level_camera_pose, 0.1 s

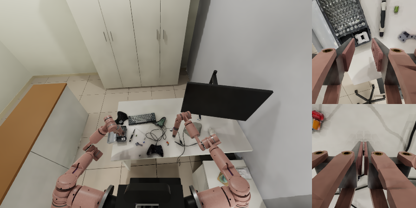R 160 1173 564, -3 100 1, 36 1 93, 2. L -330 1070 529, 3 99 12, 97 0 -26, 28. Camera 1205, -1 77 64, 100 1 0
R540793391497600501536501593002 L418767382503599512597500474028

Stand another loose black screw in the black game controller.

R540791391497600500526500596000
